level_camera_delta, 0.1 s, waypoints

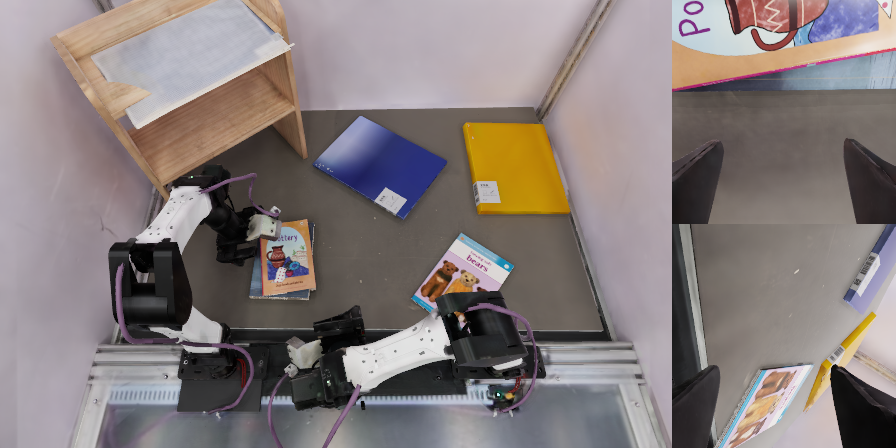R 8 875 234, -8 64 76, -12 -77 63, 69. L -261 879 426, 36 93 -3, -4 -2 -100, 73. Camera 954, -4 87 48, 100 4 0

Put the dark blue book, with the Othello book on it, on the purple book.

R492493496511496504499 L500500500499501500501
